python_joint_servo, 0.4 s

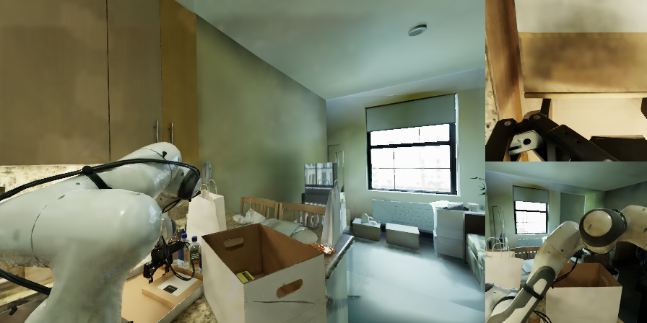R joints 28 66 27 -84 -41 142 -24, 426 532 11, 0 0 -100, -99 -15 0, 88. Camera -80 -375 574, 80 60 0, 60 -80 -2
arm.servo_j([0.493, 1.155, 0.469, -1.465, -0.722, 2.474, -0.427])
arm.gripper.move(0.088)

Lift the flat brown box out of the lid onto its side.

arm.servo_j([0.495, 1.148, 0.464, -1.486, -0.720, 2.483, -0.413])
